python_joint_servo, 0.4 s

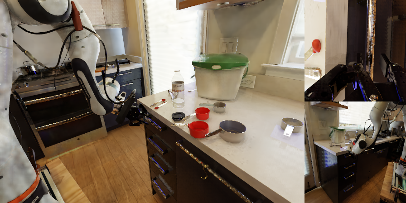R joints 1 20 17 -136 -107 133 43, 561 59 -65, 63 -49 -59, -62 14 -77, 34. Camera 80 -479 372, 64 65 -41, 69 -72 -8
arm.servo_j([0.023, 0.348, 0.291, -2.370, -1.861, 2.314, 0.753])
arm.gripper.move(0.034)

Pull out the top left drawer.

arm.servo_j([-0.001, 0.383, 0.272, -2.339, -1.902, 2.353, 0.764])
